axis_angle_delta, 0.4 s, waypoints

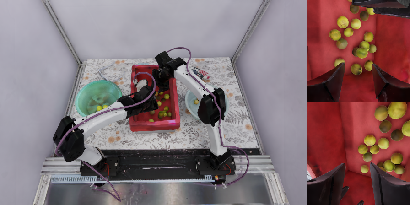R 384 7 164, 25 38 -89, 1 -92 -38, 46. L 278 27 164, 63 -27 -72, 3 -93 37, 49. Camera -167 17 956, 50 0 -86, -1 -100 -1

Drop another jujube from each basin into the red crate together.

right position: -0.1 -7.5 7.8; rotation: -0.51 -0.64 -0.57 8.5; gripper: 4.7
left position: 1.9 7.6 7.8; rotation: 0.38 0.02 -0.93 16.6; gripper: 4.9
